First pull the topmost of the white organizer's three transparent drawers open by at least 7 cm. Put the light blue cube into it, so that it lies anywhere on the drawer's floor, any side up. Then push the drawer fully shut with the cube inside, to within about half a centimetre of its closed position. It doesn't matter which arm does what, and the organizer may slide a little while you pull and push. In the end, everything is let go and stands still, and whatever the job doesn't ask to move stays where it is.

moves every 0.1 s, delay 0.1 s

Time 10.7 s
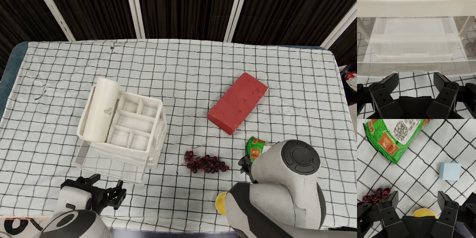C568 R552693279500600500557500418065e552546201 L445680278517574566597499475061e451550173

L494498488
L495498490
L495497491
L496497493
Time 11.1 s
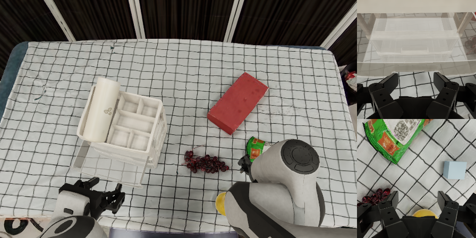C568 R552694279500600500557500418065e552546202 L444680276518573566597499475061e450550171

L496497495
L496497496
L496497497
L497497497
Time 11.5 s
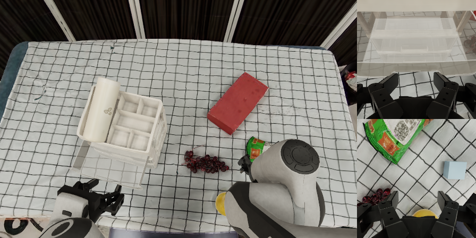C568 R552694279500600500557500418065e552546202 L444680275518573566597499474061e449550170

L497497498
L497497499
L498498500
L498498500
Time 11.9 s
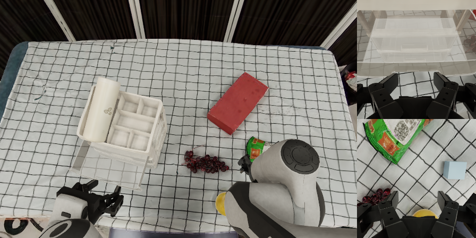C568 R552694279500600500557500418065e552546202 L443680274518573565597499474061e447550170

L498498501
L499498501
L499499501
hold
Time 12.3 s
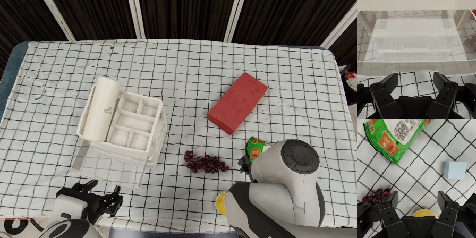C568 R552694279500600500557500418065e552546202 L443679274517573566597500475061e448550169

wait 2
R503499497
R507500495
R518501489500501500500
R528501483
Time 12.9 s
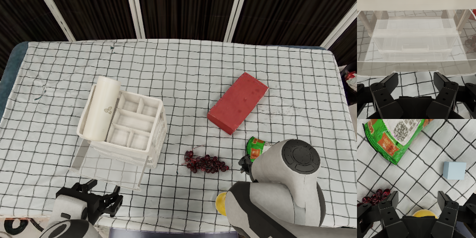C568 R552694279500600500557500418065e552546202 L443679274517573566597500475061e448550169

R537502477500502500500
R543501473500503500500
R532500478
R528502480
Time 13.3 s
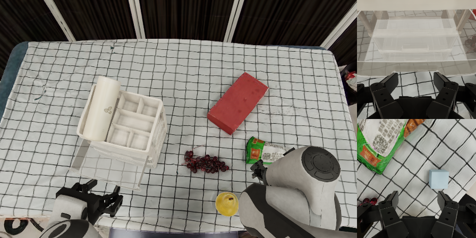C568 R562695274499600499554500416065e554546200 L443679274517573566597500475061e448550169

R524504482
R519513485
R515518488
R510521491
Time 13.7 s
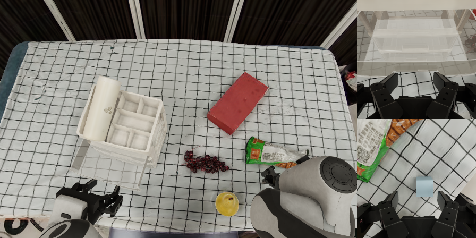C568 R569697270499600500554500416065e556546200 L443679274517573566597501475061e448550169

R506523494
R504522496
R503520497
R501517498
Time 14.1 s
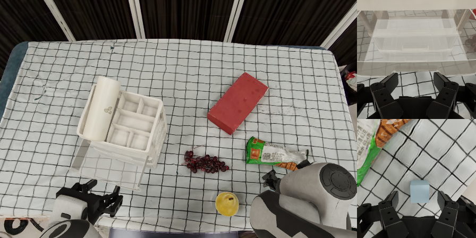C568 R571702269499600500554501416065e556547205 L443679274517573566597501475061e448550169

R500516499
R499512500
R499512501
R499512502
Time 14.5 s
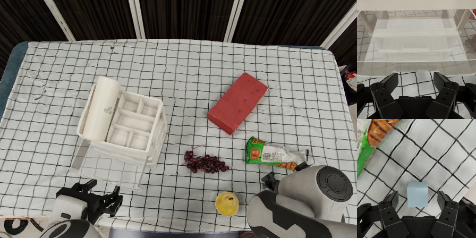C568 R571705268500600500554500416065e556549209 L443679274517573566597501475061e448550169

R500510502
R500508502
R501507502
R501505502
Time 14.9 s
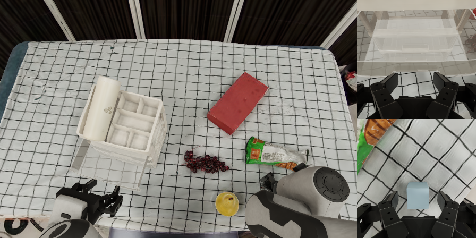C568 R571707268500600500554500416065e555549211 L443679274517573566597501475061e448550169

R501504502
R501504502
R501504501
R501503501
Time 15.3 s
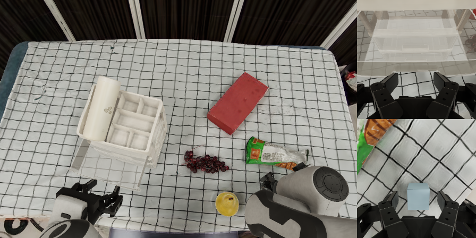C568 R571707268500600500554500416065e556550212 L443679274517573566597501475061e448550169

R500502500
hold
hold
hold
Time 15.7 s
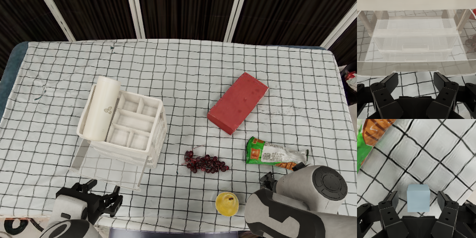C568 R571708268500600500554500416065e556550213 L443679274517573566597501475061e448550169

hold
R500499500500501500460
R500499500500501500460
R500499500500501500460
R500499500500501500460
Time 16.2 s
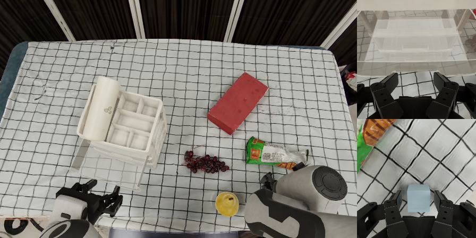C568 R571708268500600500554500416049e556550213 L443679274517573566597501475061e448550169

R500499500500501500460
R500499500500501500464
R500499500500501500470
R500499500500501500470
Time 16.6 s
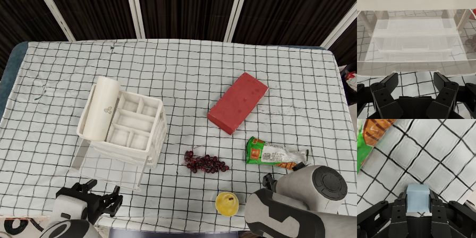C568 R571708268500600500554500416030e556550213 L443679274517573566597501475061e448550169

R500499500500500500470
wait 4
R500494499
R500488499
R497471499
R493456498
R481444498499495501490
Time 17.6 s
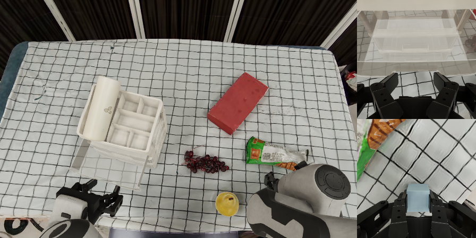C568 R572705269500600500554500416030e556549209 L443679275517573566597501475061e448550169

R471437498499492502490
R456441497499489503490
R445447497499488504490
R434458497498486504490
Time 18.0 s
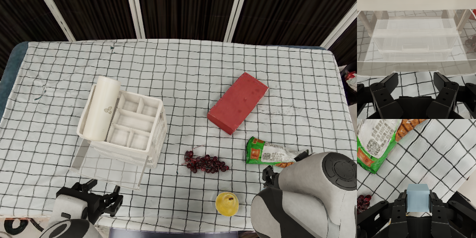C568 R564689271498600499560501420030e555545191 L443679275517573566597500475061e448550169

R427466497498486504490
R424471499497485504490
R424473500497485504490
R425473502497486504490
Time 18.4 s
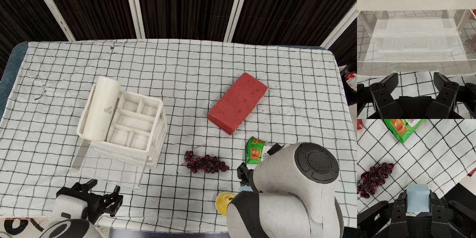C568 R543678272494600498571503429030e554544180 L443679275517573566597500475061e448550169

R426473502496486504490
R426473503496486504490
R426474503496486504490
R426475504496485504490
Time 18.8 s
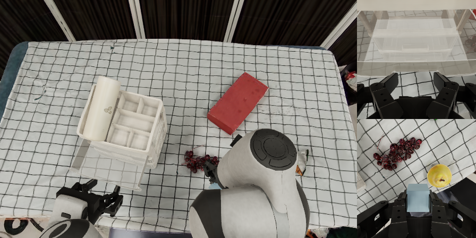C568 R520669273490599495580505441030e553544179 L443679275517573566597500475061e448550169

R426477505496485504490
R426479506495485504490
R426481507495484504490
R425484510495484503490
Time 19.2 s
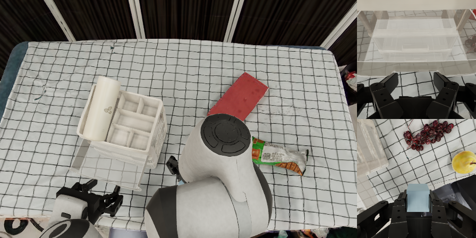C568 R498660274486599493587509452030e551544182 L443679275517573566597500475061e448550169

R424487512495483503490
R423492515495484503490
R423497518494485503490
R430503519495489502490
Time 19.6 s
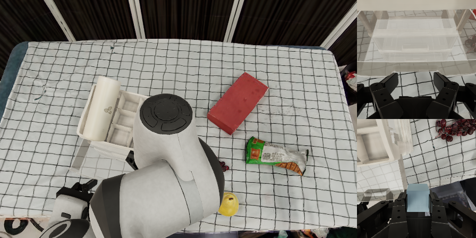C568 R476654276484598490593511465030e545545190 L443679275517573566597500475061e448550169

R437508520495492502490
R450517518496495501490
R460524515496497500490
R473532511496498499490
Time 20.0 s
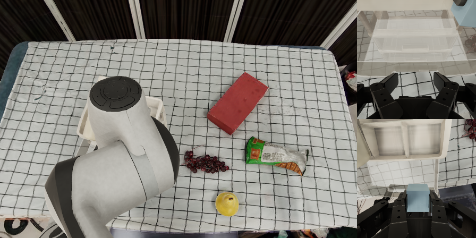C568 R459655281483598487595513472030e537548201 L443679275517573566597500475061e448550169

R482537508497499499490
R488534507
R492528505
R493518504
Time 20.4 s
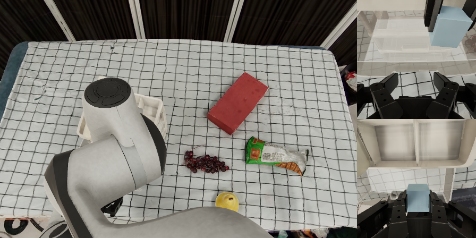C568 R455663283484597484595511472030e533551208 L443679275517573566597500475061e448550169

R493510502
R494505502
R494504502
R494504501
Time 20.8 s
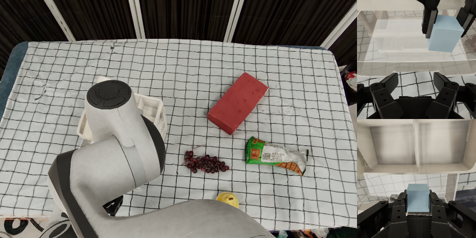C568 R455666283484597484595511472030e531551210 L443679275517573566597500475061e448550169

R495505501
R495505501
R497505501
R498503501
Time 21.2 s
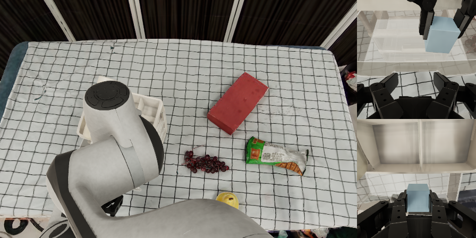C568 R454666283484597484595511472030e531552210 L443679275517573566597500475061e448550169

hold
hold
hold
hold
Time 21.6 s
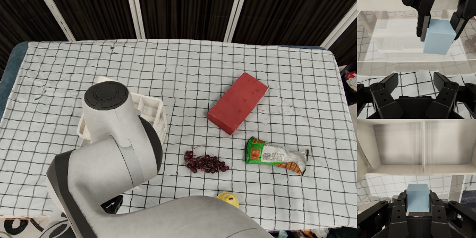C568 R453667284484597484595511473030e530552211 L443679275517573566597500475061e448550169

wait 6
R502502500
R502504500
R501508499
R501511499
R501514500
R501512500
R502512499
R502512499
